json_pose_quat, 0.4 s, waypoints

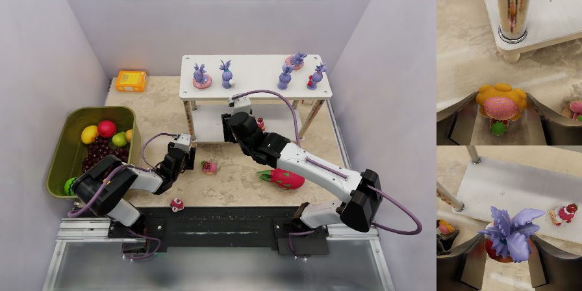R 303 -51 248, 86 23 -45, 26 -97 0, 47. L 300 138 34, 86 -21 -47, -24 -97 -1, 57. Camera -167 9 954, 49 -1 -87, -1 -100 1
{"right": {"position": [0.303, -0.051, 0.248], "rotation": [0.068, -0.845, -0.112, -0.518], "gripper": 0.047}, "left": {"position": [0.300, 0.138, 0.034], "rotation": [0.060, 0.851, -0.108, 0.511], "gripper": 0.057}}

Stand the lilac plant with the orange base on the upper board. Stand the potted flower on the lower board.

{"right": {"position": [0.297, -0.095, 0.362], "rotation": [0.026, -0.856, -0.063, -0.512], "gripper": 0.004}, "left": {"position": [0.296, 0.125, 0.095], "rotation": [0.059, 0.851, -0.108, 0.511], "gripper": 0.015}}
